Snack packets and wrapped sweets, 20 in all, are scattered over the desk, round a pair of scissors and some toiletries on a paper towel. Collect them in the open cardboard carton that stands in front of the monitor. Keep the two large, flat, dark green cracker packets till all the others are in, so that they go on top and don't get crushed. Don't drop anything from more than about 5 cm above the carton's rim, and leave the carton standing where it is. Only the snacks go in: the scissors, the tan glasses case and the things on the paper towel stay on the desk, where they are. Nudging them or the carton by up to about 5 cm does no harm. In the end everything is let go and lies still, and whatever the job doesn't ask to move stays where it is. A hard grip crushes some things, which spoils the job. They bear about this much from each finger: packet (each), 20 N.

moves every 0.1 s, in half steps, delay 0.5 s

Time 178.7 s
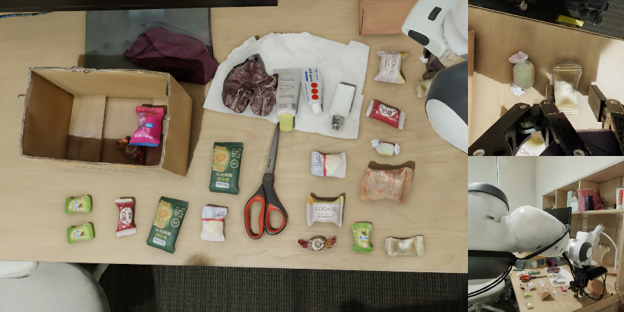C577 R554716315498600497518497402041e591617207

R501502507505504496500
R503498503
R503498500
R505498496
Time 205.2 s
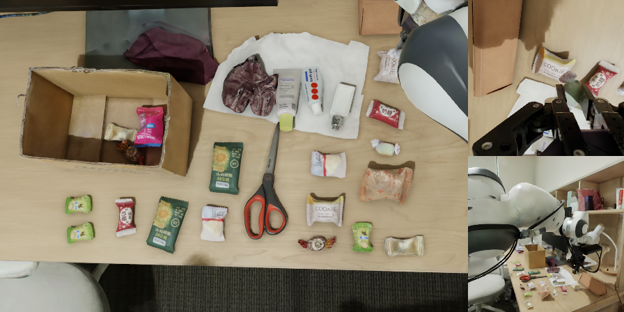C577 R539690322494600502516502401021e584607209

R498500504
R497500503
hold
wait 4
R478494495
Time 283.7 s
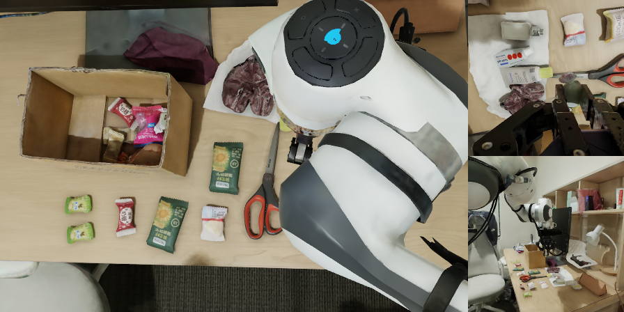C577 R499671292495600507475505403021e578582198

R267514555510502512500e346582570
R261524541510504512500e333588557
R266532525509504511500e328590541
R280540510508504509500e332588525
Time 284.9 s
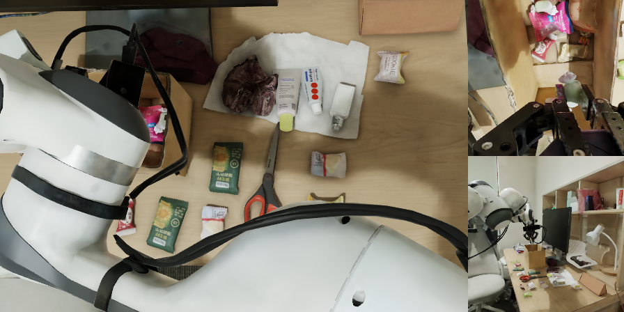C577 R414668294482596520476515404021e525599211

R511538514
R509538511
R508534509
R505524506
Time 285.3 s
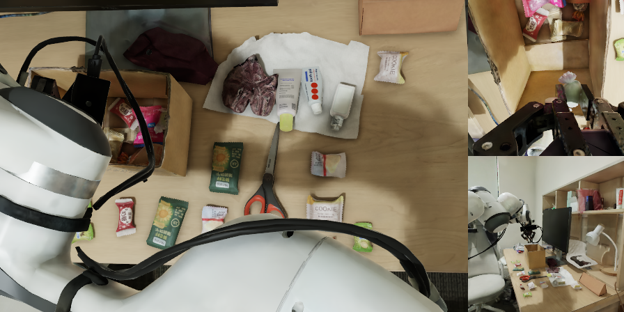C577 R408669294481596521475515404021e518602210

R501510502
hold
R496492498
R497492497
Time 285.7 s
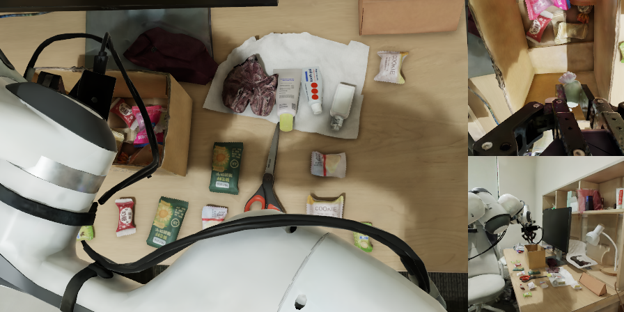C577 R410673296482596520474515405021e518604211

R500494497
R503496497
R504498499
R504498499
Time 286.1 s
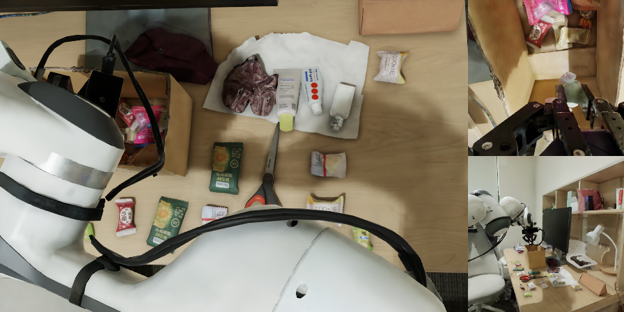C577 R410674296482596520474515405021e518606211

R504500499
R504500499
R504500499
R504498499
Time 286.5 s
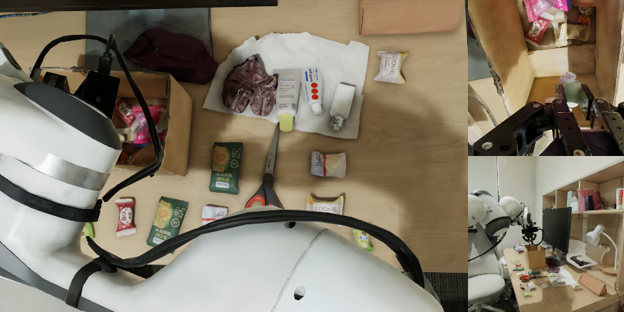C577 R409674296482596520474515405021e518606211

R504498499
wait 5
R500500497502500499530
R500498497502500499530
R517490492500504500527
R531482485497506500518
R560484475494518502509
R580490466491528502500
R587498458488532502500
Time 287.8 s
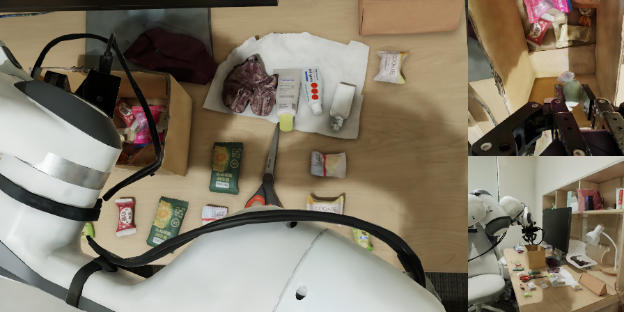C577 R410673296482596520474515405033e519605211

R589502451490534503500
R588504447488536504500
R588504447489536506500
R561500458492528506500
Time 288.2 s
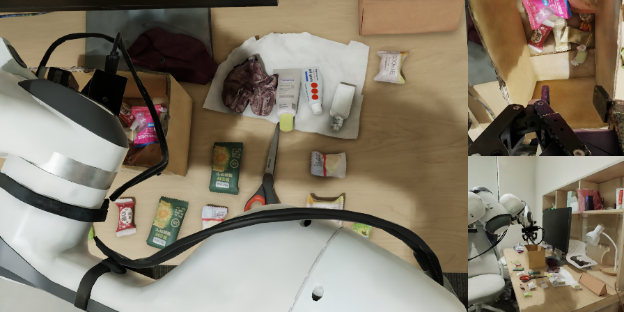C577 R415671295483597520469514406051e524601211

R560498459495528507500
R561496458493532508500
R569496455493536508500
R552492466495528507500
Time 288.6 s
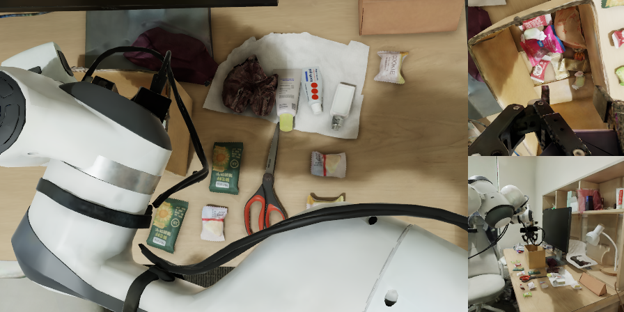C577 R430672290487598516455509411051e536594211

R558494466495530507500
R559494465496532508500
R567496462496536508500
R549494471498528507500
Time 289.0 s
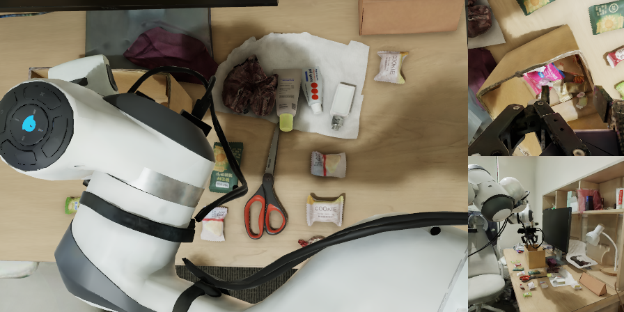C577 R441673285490599514444506417051e546588209

R550500470498530507500
R550506470498532507500
R558514466496538508500
R541506475498530507500
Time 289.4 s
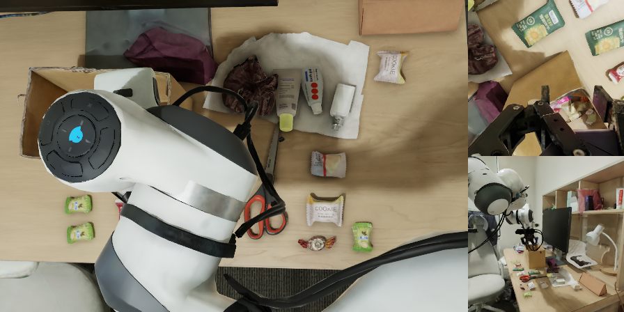C577 R452675280492599511434503425051e553583206

R544506475498530507500
R544508475498532507500
R551512471498536507500
R536504481501530507500
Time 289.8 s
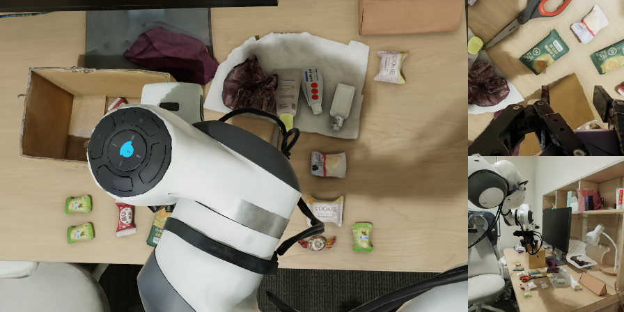C577 R463678276494599509424501435051e560579202

R541504480502530506500
R542506479502534506500
R551510474501536504500
R535502482502530506500
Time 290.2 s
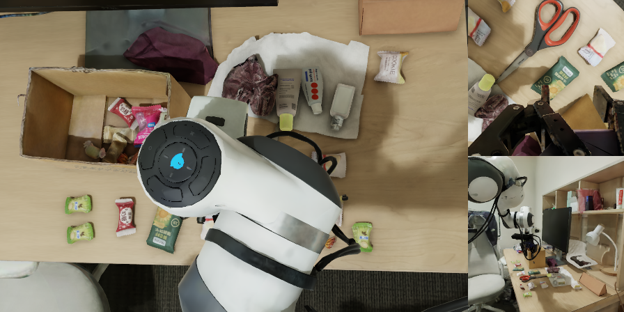C577 R475684271496600505415500447051e566576198

R537504483502530506500
R540506483502532506500
R551510480501536504500
R534502488504530505500
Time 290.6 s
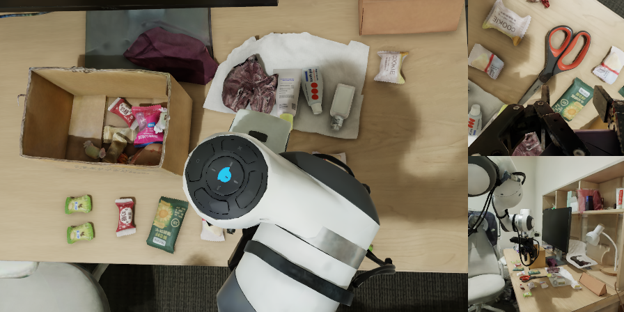C577 R483688267498600504410499457051e569574195

R538504490504530505500
R542508489504534505500
R551514487504538502500
R535508495505530503500
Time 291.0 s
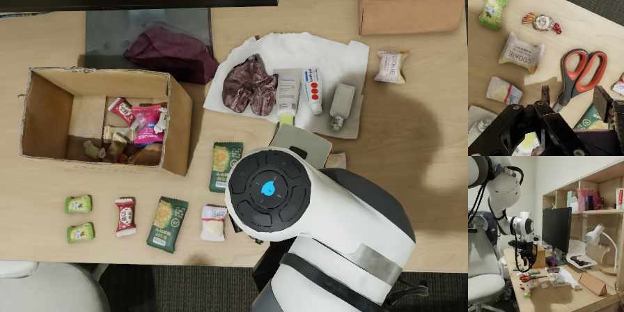C577 R495693261499600501404500471051e573571191

R536508494505526503500
R539508494505526503500
R543510493507526502500
R534506498508522504500
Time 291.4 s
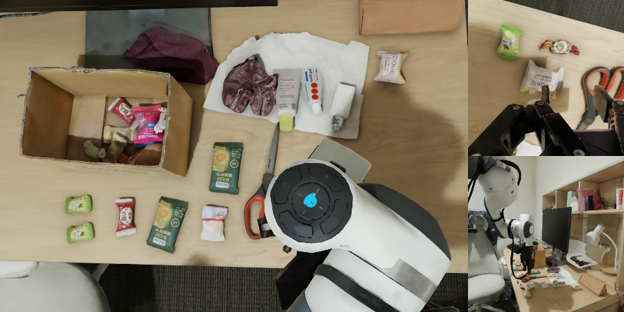C577 R503696258501600498401500483051e575570187

R527504501508516504500
R519500508509512505500
R512498511511508504500
R507496515511506504500
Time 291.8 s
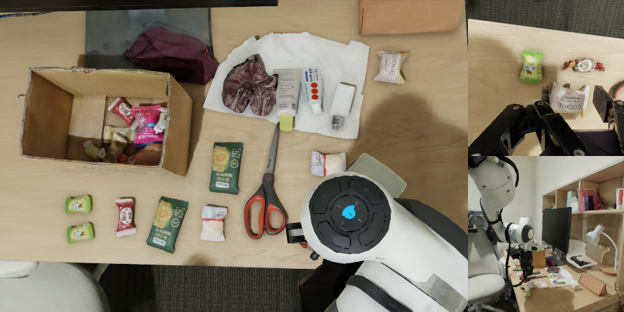C577 R514701253502600496400502495051e577568184

R504494517511504504500
R496490521511502504500
R496490524512502506500
R496490524512502506500
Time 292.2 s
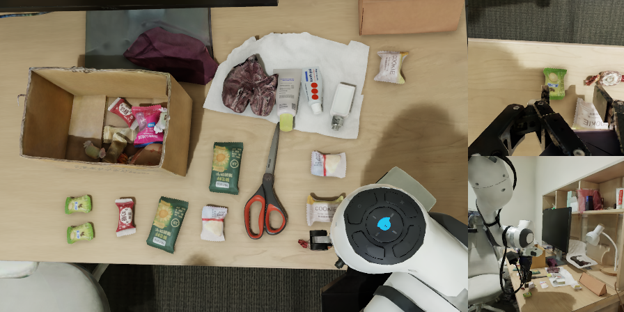C577 R520704250502600495400502499051e579567181

R499490524512502506500
R500492523512500506500
R494490525511500504500
R489488527511500504500
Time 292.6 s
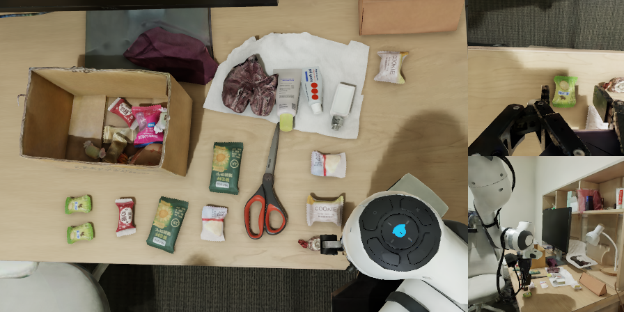C577 R522705248502600495400502500051e579566180

R485484530511500504500
R481484531512500506500
R481484531512500506500
R483484529512500506500
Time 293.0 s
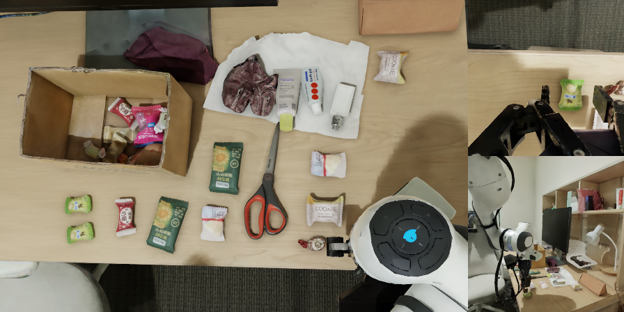C577 R524706247502600495400502501051e580566180

R487486526510500502500
R493490516506500501500
R495494509
R494498505
R494500502
